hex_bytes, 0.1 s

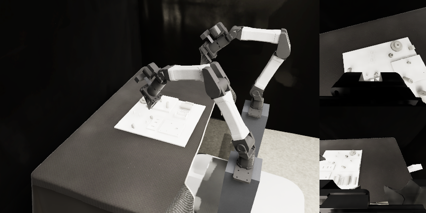R 256 601 1414, -67 68 28, 39 1 92, 74. L -48 730 1147, -45 82 36, 62 -1 78, 11. Camera 819, 0 53 85, 100 0 0

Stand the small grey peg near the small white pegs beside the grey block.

8008008008008008000007B1814823773835889A08
